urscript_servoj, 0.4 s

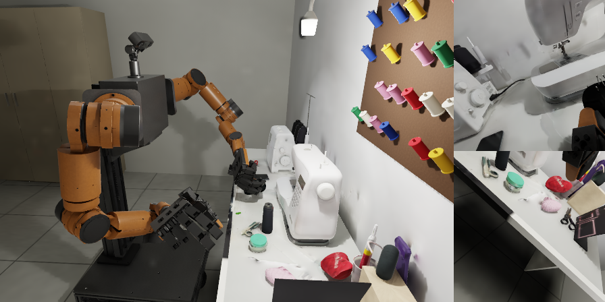R joints 86 -98 55 70 -105 -125 -43, 343 -542 195, 79 3 -61, -3 100 1, 150, tips -94 -46 167, -184 -207 116, -160 -231 112, -38 -91 42, -19 -109 35. L joints -128 -76 -34 64 -114 -17 -29, 488 22 89, 83 21 -52, 36 -91 22, 41, tips -91 73 149, -111 132 146, -71 132 148, -37 91 43, -19 109 34. Camera 456 -1215 715, -10 93 -34, 99 10 0
servoj([1.4935, -1.7110, 0.9592, 1.2193, -1.8308, -2.1785, -0.7492]) # right
rq_move(0) # right
set_thumb([-0.094, -0.046, 0.167]) # right
set_index([-0.184, -0.207, 0.116]) # right
set_middle([-0.160, -0.231, 0.112]) # right
set_ring([-0.038, -0.091, 0.042]) # right
set_little([-0.019, -0.109, 0.035]) # right
servoj([-2.2362, -1.3296, -0.5889, 1.1111, -1.9896, -0.3015, -0.5126]) # left
rq_move(185) # left
set_thumb([-0.091, 0.073, 0.149]) # left
set_index([-0.111, 0.132, 0.146]) # left
set_middle([-0.071, 0.132, 0.148]) # left
set_ring([-0.037, 0.091, 0.043]) # left
set_little([-0.019, 0.109, 0.034]) # left

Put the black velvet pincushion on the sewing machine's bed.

set_index([-0.184, -0.206, 0.116]) # right
set_little([-0.019, -0.109, 0.034]) # right
servoj([-2.1993, -1.3325, -0.8915, 1.0922, -1.8304, -0.5461, -0.4834]) # left
rq_move(189) # left
set_thumb([-0.092, 0.073, 0.150]) # left
